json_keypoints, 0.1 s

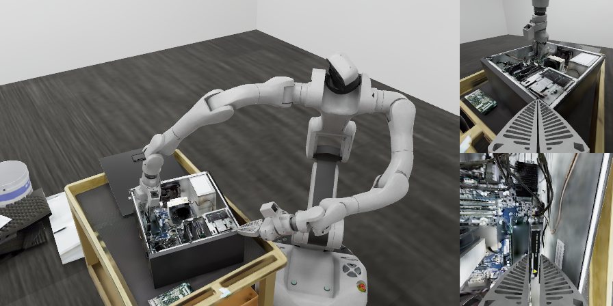R 303 -762 109, -2 -22 -98, 58 -80 17, 19. L 394 -322 197, -17 -85 -50, -98 19 0, 0. Base. Head -53 44. Camera 1517 -111 1347, -81 -18 -56, -22 98 0
{"right": {"points": [305.0, -735.7, 226.0, 291.8, -746.7, 105.7, 314.2, -777.4, 112.2]}, "left": {"points": [414.3, -219.8, 257.2, 384.4, -320.0, 197.4, 404.1, -323.8, 197.4]}, "base": [0.0, 0.0, 0.000], "head": [-0.921, 0.774]}

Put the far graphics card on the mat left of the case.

{"right": {"points": [304.4, -735.3, 229.7, 296.2, -753.7, 110.9, 307.8, -769.6, 114.3]}, "left": {"points": [415.0, -219.3, 255.6, 385.1, -319.3, 195.5, 404.8, -323.1, 195.4]}, "base": [-0.1, -0.1, 0.000]}
